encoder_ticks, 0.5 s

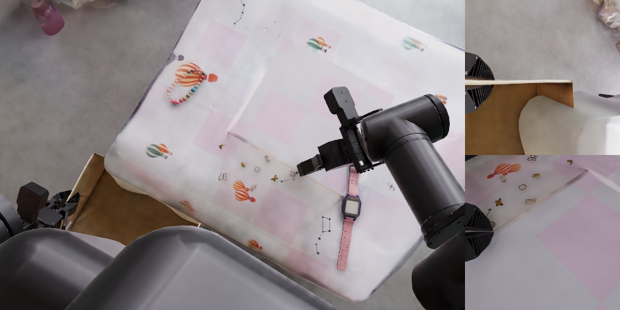R joints -53 -11 84 -46 -48 60 44, 340 -60 23, -38 37 -85, 61 -59 -53, 0. L joints 49 22 1 -69 23 -17 -8, 29 407 -61, 57 0 -82, 0 -100 0, 3. Camera 150 25 981, 15 8 -99, 46 -89 0
1446,1921,3003,1521,1502,2728,2546,0,2601,2303,2062,1263,2308,1856,1955,3

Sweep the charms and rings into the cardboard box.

1449,1944,3012,1564,1513,2709,2563,0,2601,2303,2062,1263,2308,1856,1955,0
